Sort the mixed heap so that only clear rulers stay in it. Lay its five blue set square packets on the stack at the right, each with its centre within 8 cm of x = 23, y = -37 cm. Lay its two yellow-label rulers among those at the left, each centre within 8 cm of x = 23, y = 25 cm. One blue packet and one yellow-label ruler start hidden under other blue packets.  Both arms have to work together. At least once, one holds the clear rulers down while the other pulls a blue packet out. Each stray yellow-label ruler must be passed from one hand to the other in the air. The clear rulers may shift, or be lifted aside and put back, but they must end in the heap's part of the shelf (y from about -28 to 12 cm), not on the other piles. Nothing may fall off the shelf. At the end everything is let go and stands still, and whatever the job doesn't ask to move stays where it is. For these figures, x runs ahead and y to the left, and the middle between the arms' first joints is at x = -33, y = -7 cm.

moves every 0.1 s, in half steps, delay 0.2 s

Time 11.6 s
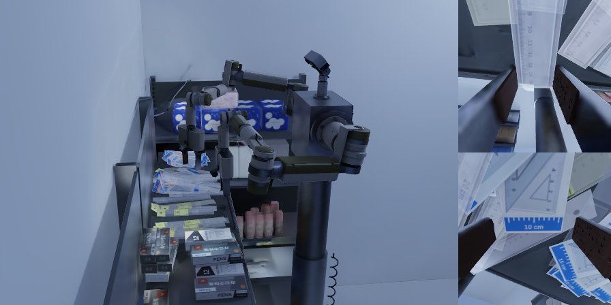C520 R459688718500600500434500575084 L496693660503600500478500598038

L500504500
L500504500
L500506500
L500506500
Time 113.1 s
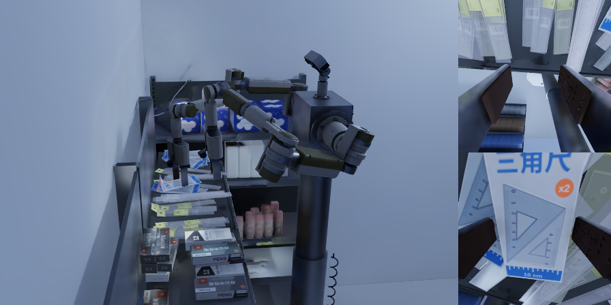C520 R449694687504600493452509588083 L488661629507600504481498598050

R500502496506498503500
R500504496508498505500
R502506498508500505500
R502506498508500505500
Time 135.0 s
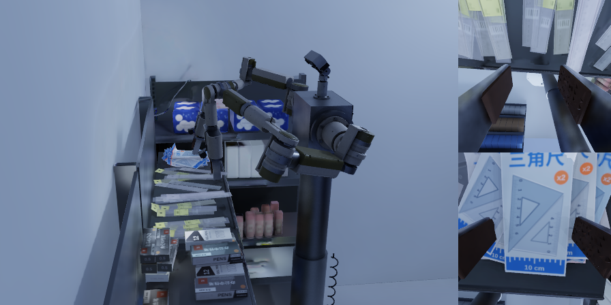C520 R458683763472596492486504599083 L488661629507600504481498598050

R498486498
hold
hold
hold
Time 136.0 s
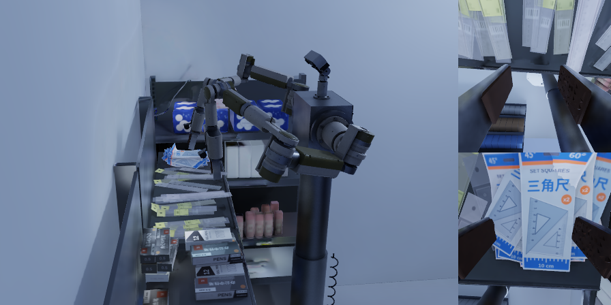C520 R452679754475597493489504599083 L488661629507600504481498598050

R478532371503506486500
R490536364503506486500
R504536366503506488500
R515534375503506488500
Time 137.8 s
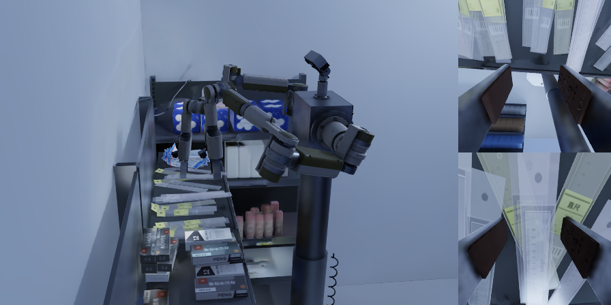C520 R451693705493600500500500600057 L488661629507600504481498598050

R500506500
hold
R500504500
R500504500
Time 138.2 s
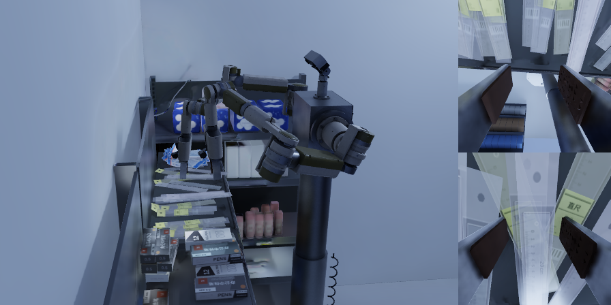C520 R451694705493600500500500600055 L488661629507600504481498598050

R500504500
R500506500
R500504500
R500504500
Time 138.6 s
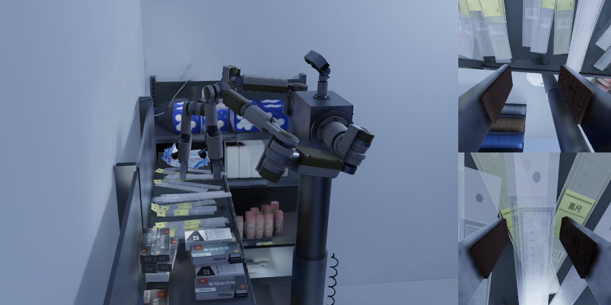C520 R451694705493600500500500600055 L488661629507600504481498598050

R500504500
R500504500
R500504500
R500506500
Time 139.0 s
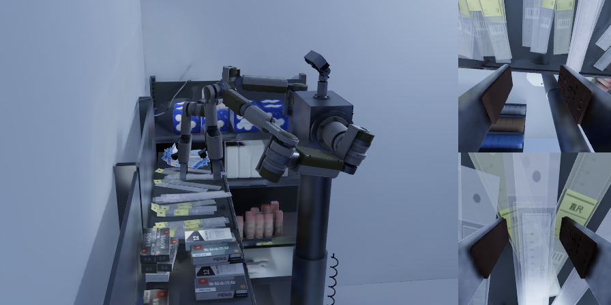C520 R451695705493600500500500600055 L488661629507600504481498598050

R500506500
R500500500
R500500500
R500500500
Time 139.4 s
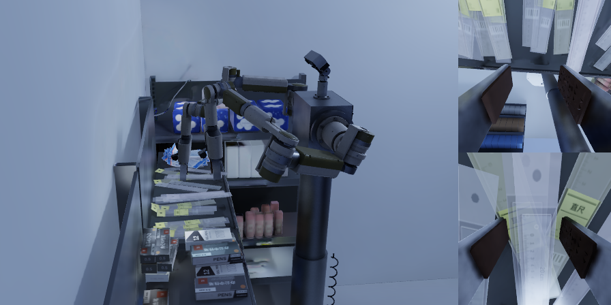C520 R451696705493600500500500600055 L488661629507600504481498598050

R500498500
R502496500
hold
hold
R500502500
hold
hold
hold
hold
R498502500
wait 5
R500502500496500500500
R500504500492500499500
hold
hold
hold
hold
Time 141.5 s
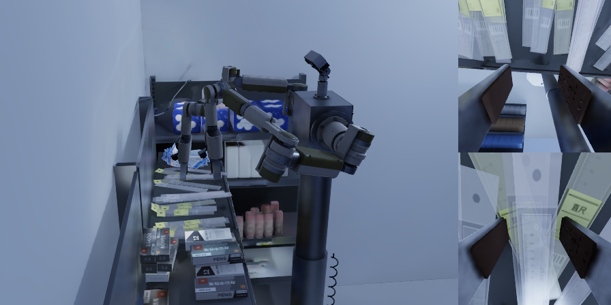C520 R451696705492600497500503600055 L488661629507600504481498598050

R500500500504500500479
R500498500506500501479
R502500498502500500492
R500500500500500500495
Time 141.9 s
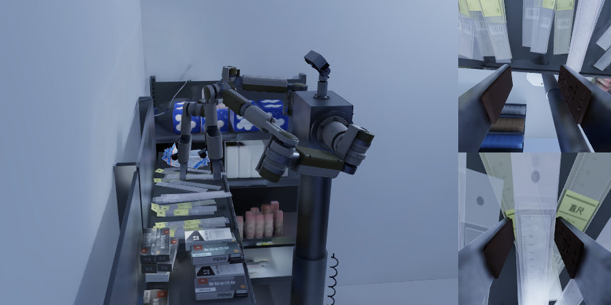C520 R450696705492600498500502600039 L488661629507600504481498598050

R500500502500500500495
hold
R502496498486500500506
R502490496470500501500
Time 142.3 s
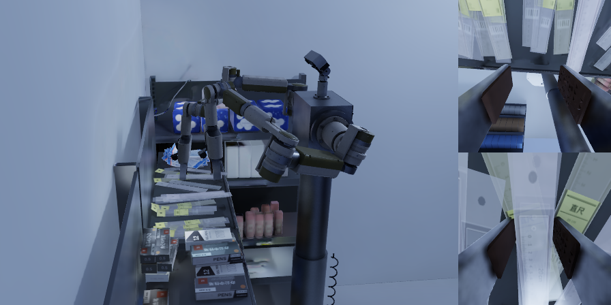C520 R450696705492600498500502600039 L488661629507600504481498598050

R502488502466500500500
R502488504466500500500
R503490506466500498500
R503490506466502498500
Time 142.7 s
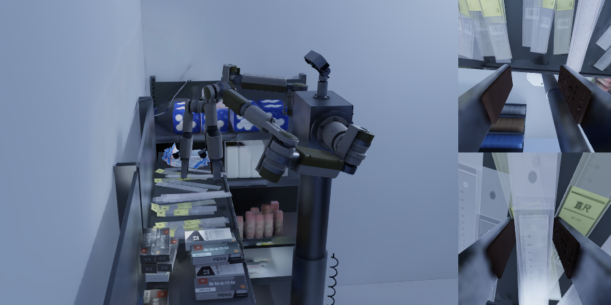C520 R452694704492596475499525597039 L488661629507600504481498598050

R502492498472502499500
R505494492478500500500
R506496483490500501500
R504498478
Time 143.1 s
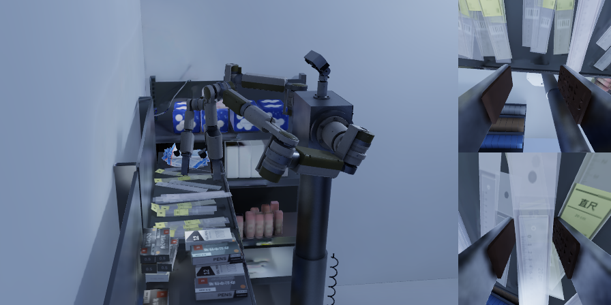C520 R452692703493590456500544590039 L488661629507600504481498598050

R505498476
R504498480
R504496480
R506496479
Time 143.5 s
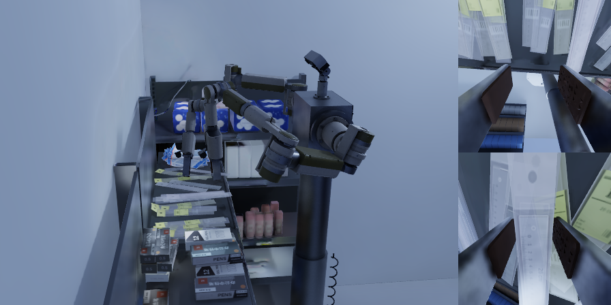C520 R454692699493588454499546589039 L488661629507600504481498598050

R504496482
R511464491
R519432496
R510452497
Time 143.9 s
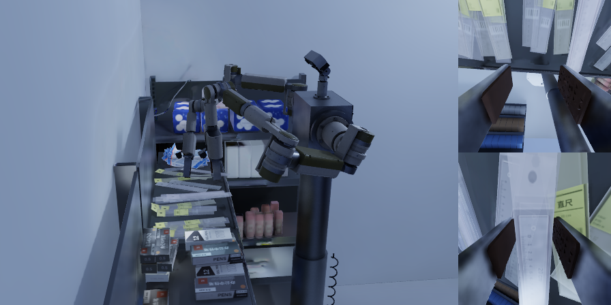C520 R455689695493588454500546589039 L488661629507600504481498598050

R502484500
hold
hold
hold
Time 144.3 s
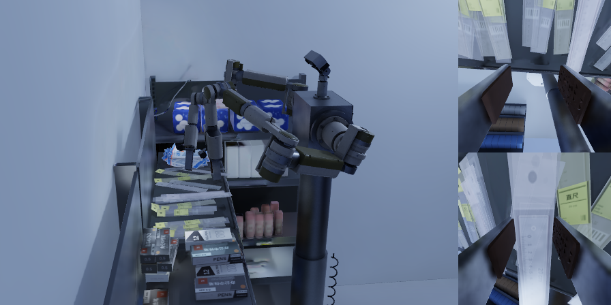C520 R457682695492588454499546589039 L488661629507600504481498598050

hold
R494504495502502500500
R488512483510502499500
R483520468520504498500
R485526454526506497500
R490528447532508497500
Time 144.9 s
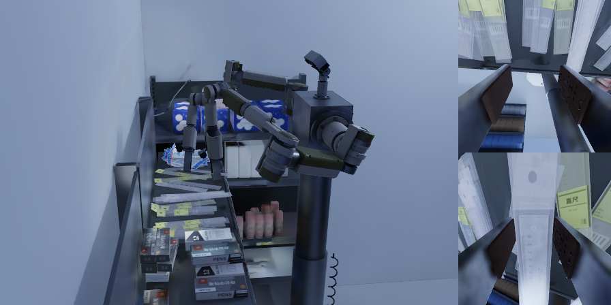C520 R455685692492592461502539592039 L488661629507600504481498598050

R502524442534508498500
R518520444532508497500
R527514453528508499500
R528510463522506498500
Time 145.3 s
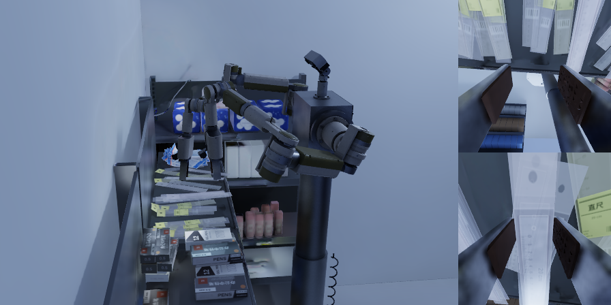C520 R454690683492599486509515598039 L488661629507600504481498598050

R521504476514504500500
R509502489
R502500496
hold
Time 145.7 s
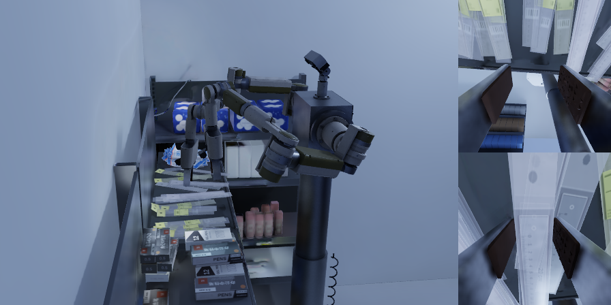C520 R458691678492600497512504599039 L488661629507600504481498598050

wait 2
R500506500
R500518500
R502522500
R502512500
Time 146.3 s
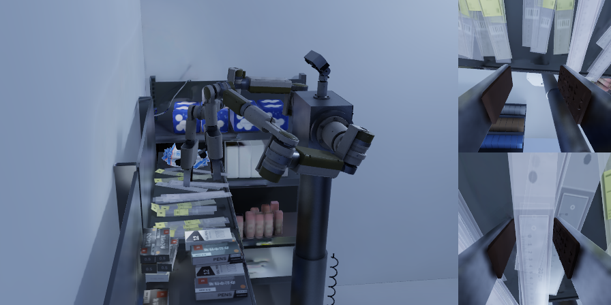C520 R458693678492600497513504599039 L488661629507600504481498598050

hold
hold
hold
hold
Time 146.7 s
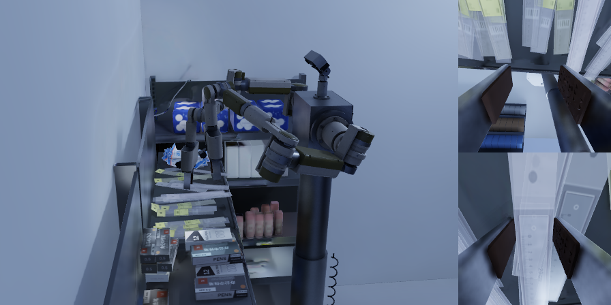C520 R458694678493600497513504599039 L488661629507600504481498598050

R500498500500500500515
R500496500500500500515
R500484500500500500506
R498472500
R498450500
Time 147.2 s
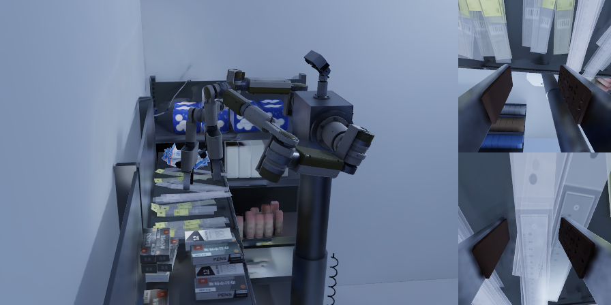C520 R458694678492600497513504599053 L488661629507600504481498598050

R500434500
R498456500
R498486500
hold
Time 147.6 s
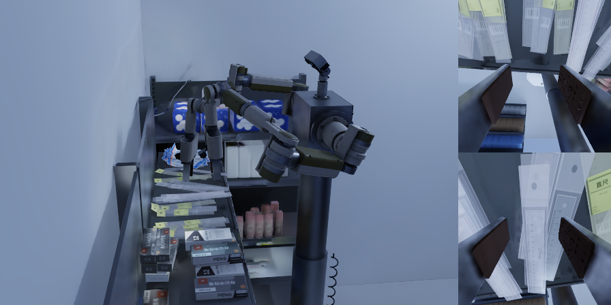C520 R458684678492600497513504599053 L488661629507600504481498598050

hold
R497504510500496500500
R492514539502484502500
R486528575504472502500
R487536599504464502500
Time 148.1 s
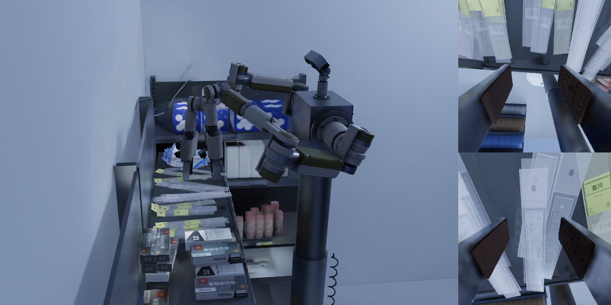C520 R457684680492600497510504599053 L488661629507600504481498598050

R497538604504462504500
R502532593504468504500
R503522563502480502500
R501510526500494500500
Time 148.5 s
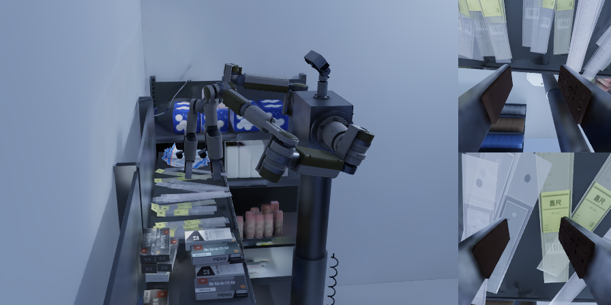C520 R456691701489599498480500598053 L488661629507600504481498598050

R501502506
hold
hold
hold
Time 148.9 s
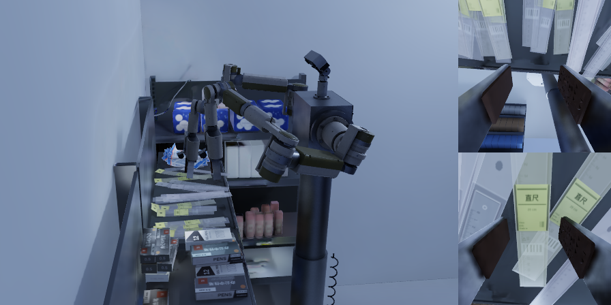C520 R456693704489599498478500597053 L488661629507600504481498598050

R500502500500500500495
R500504498500500500495
R500504498
R500504498
R500506500
R500506500
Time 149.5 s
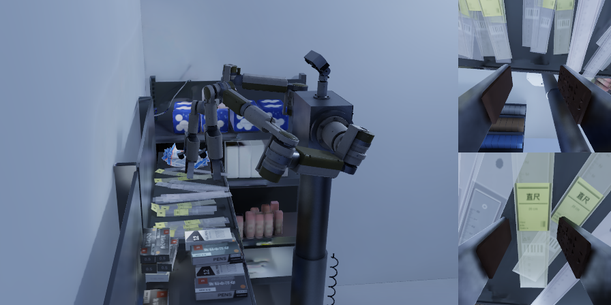C520 R457693704489599498477500597049 L488661629507600504481498598050

hold
R500504498
R500504498
R500504500
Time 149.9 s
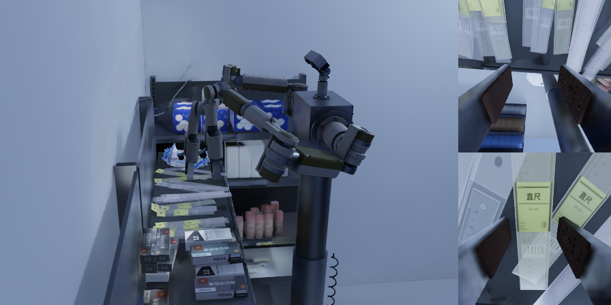C520 R457694704489599498477500597049 L488661629507600504481498598050

R500506500
R500504498
R500504500
R500506500
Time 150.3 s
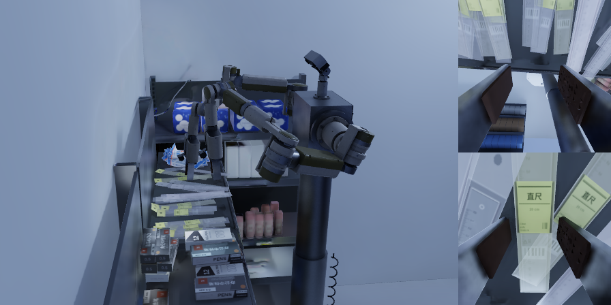C520 R457695704489599498477500597049 L488661629507600504481498598050

R500506500
R500504500
R502504500
R500500500
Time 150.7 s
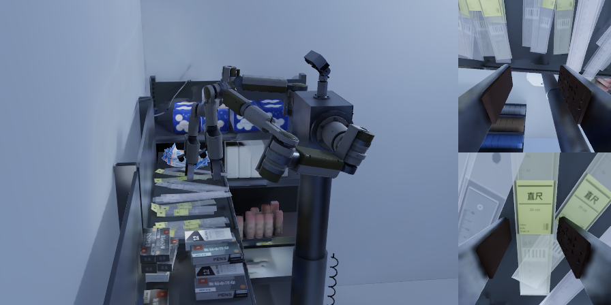C520 R457696704489599498477500597049 L488661629507600504481498598050

R500500500
R500500500
R502498500
R502496500
hold
hold
hold
hold
R500502500
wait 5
R500502500
hold
hold
hold
hold
R500502500502500500500
R500502500506500501500
hold
hold
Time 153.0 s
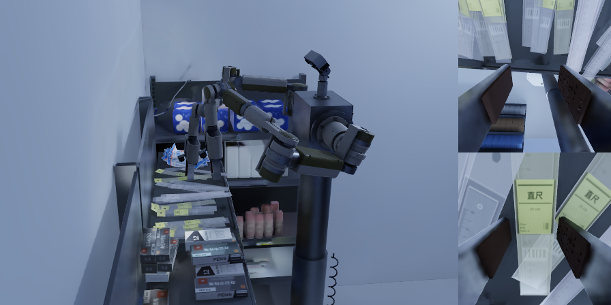C520 R457696704489599499478499597049 L488661629507600504481498598050

hold
hold
R500500500500500500487
R500500500498500500487
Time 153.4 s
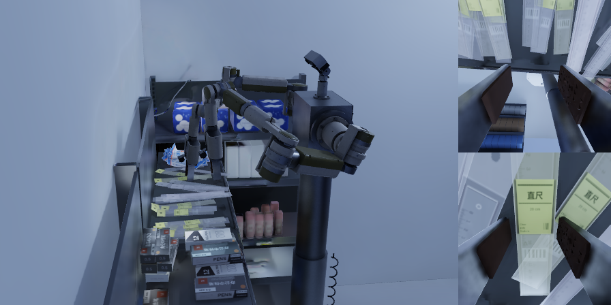C520 R457696704489599500478497597049 L488661629507600504481498598050

R498500500500500500495
hold
hold
hold
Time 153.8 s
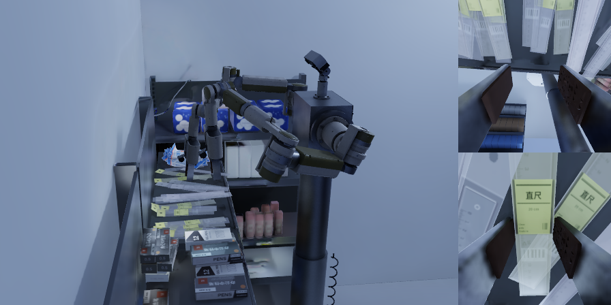C520 R457696704489599500478497597040 L488661629507600504481498598050

R500500500500500500506
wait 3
R502496502514500503500
R504492504527500507500
R506490497531500507500
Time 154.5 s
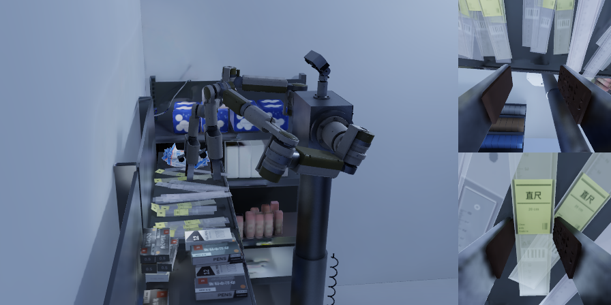C520 R456696704488599504478493597040 L488661629507600504481498598050

R507490495531500507500
R507490495531498507500
R506490497532498505500
R507492495532500505500
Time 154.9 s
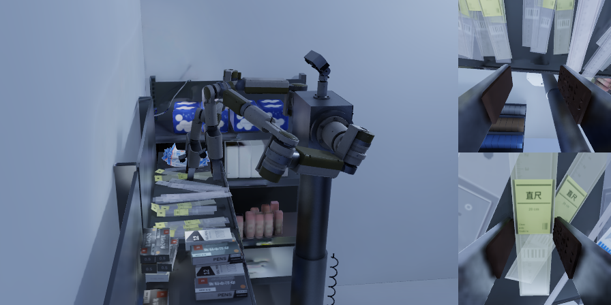C520 R457694705482594528479469593040 L488661629507600504481498598050

R507494495531500507500
R508496505520500504500
R506498517508500501500
R500496516
